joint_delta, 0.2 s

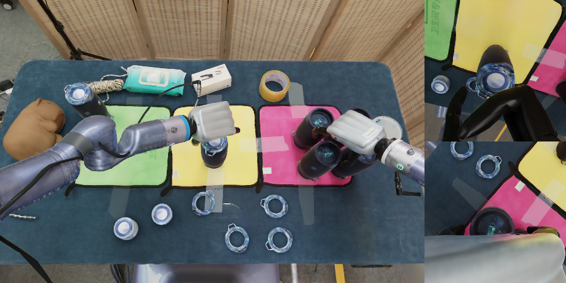R joints 58 -54 -19 -64 -108 56 46, 465 -316 202, -17 20 -96, 75 66 0, 86, tips -11 81 134, -19 151 142, -27 81 91, -40 84 74, -56 80 64. L joints -88 -73 -6 -67 120 23 -29, 492 -16 209, -13 -5 -99, 36 -93 0, 86, tips 21 76 136, 32 148 144, 34 79 85, 49 83 74, 61 81 59. Camera 229 -18 865, 35 1 -94, 3 -100 0

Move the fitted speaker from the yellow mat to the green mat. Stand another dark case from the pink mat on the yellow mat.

R492495496517494512508506t500500500i500500500 L500500500500500500500507t500500500i500500500
